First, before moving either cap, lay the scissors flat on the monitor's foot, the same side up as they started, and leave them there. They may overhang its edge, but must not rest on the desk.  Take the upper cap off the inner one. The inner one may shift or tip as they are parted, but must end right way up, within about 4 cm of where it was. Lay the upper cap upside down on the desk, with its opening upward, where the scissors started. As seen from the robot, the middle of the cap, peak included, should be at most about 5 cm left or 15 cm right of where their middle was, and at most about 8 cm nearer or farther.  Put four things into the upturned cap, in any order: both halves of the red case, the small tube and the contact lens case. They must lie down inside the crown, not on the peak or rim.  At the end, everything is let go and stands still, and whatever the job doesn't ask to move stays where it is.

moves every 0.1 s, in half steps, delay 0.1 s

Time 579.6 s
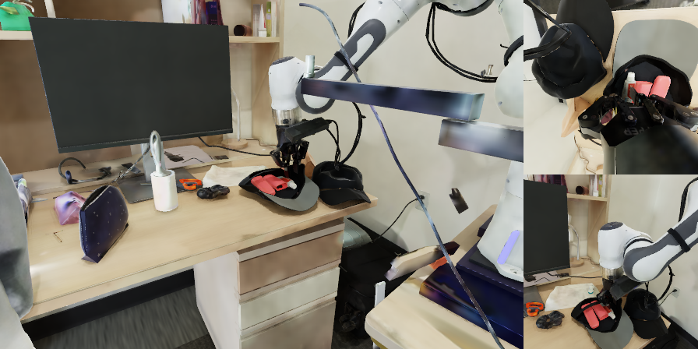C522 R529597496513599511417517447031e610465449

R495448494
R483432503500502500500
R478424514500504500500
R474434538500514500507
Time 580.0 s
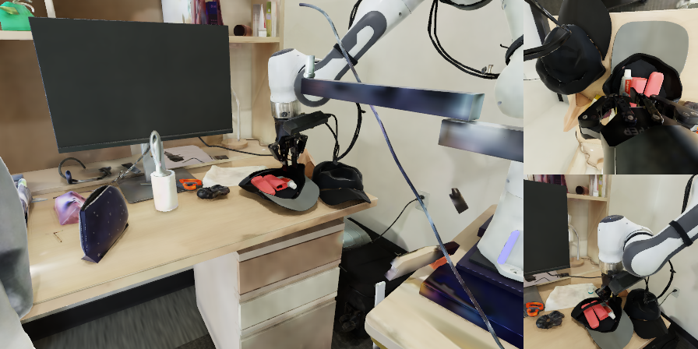C522 R526591496511599511416515448031e610462446

R465448561502522501507
R461472580501532506509
R456496589502542508500
R451518592503548509506
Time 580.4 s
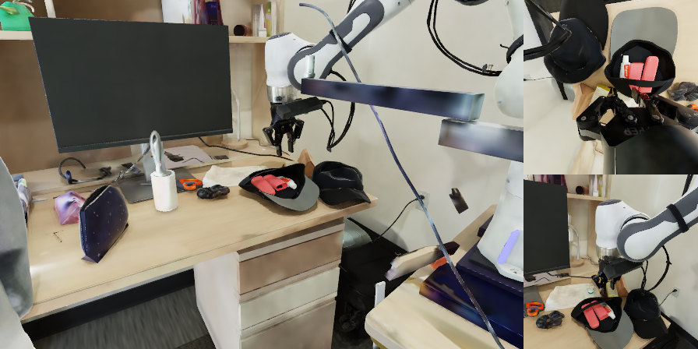C522 R522581504508599514411514456040e609461445

R449534594502550511500e454576546
R460536568498538506500
R458544568498536506500
R454548573500538507500
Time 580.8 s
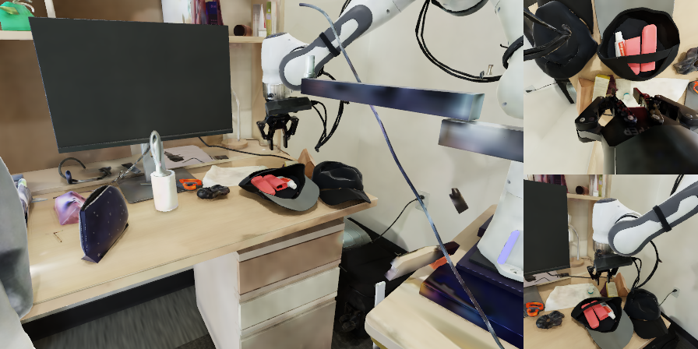C522 R517582515505599516404509475045e606466448

R460546568500534507500
R460558572498532506500
R461566573498532506500
R463572574498532506500
